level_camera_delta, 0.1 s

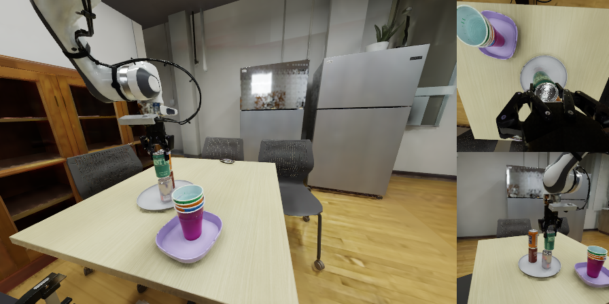R -288 178 573, 2 100 -1, -98 2 19, 59. Camera 388, -1 27 96, 100 3 0

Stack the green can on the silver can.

R498505509501500502460
